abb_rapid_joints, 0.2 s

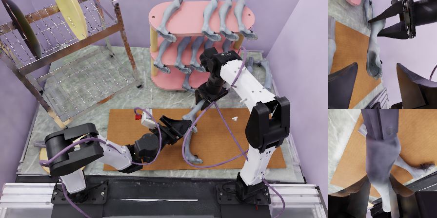R joints 20 107 96 -76 1 75, 319 -154 144, 5 0 -100, -82 -57 -5, 29. L joints -68 98 30 65 -33 -72, 222 -77 157, 81 -58 -4, -16 -30 94, 67. Camera -184 19 944, 52 -2 -86, 0 -100 3
T_ROB_R: MoveAbsJ [19.8,106.5,95.6,-76.4,0.7,75.0], vmax, fine, tool0;
T_ROB_R: g_MoveTo 28.8;
T_ROB_L: MoveAbsJ [-68.2,97.9,30.0,65.0,-32.8,-71.5], vmax, fine, tool0;
T_ROB_L: g_MoveTo 67.0;

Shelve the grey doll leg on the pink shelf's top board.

T_ROB_R: g_MoveTo 0.0;
T_ROB_L: MoveAbsJ [-66.6,99.8,31.8,64.6,-31.5,-70.2], vmax, fine, tool0;
T_ROB_L: g_MoveTo 67.9;
